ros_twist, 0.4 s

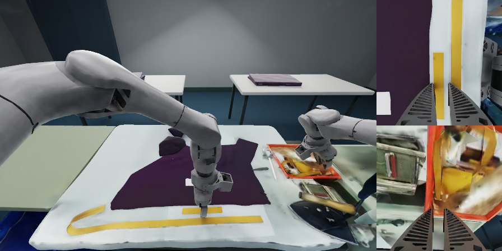R 578 -617 74, 9 -55 -83, 99 16 0, 24. L 386 -21 15, 0 -1 -100, -100 -5 0, 33. Base. Camera 51 23 647, 84 2 -55, 2 -100 -1

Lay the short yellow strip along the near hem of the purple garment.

right_twist: {linear: {x: 0.000, y: 0.000, z: 0.000}, angular: {x: 0.00, y: 0.00, z: 0.00}}
right_gripper: {position: 0.023}
left_twist: {linear: {x: 0.004, y: -0.005, z: 0.001}, angular: {x: -0.01, y: 0.00, z: 0.00}}
left_gripper: {position: 0.018}
cmd_vel: {linear: {x: 0.000, y: 0.000}, angular: {z: 0.000}}
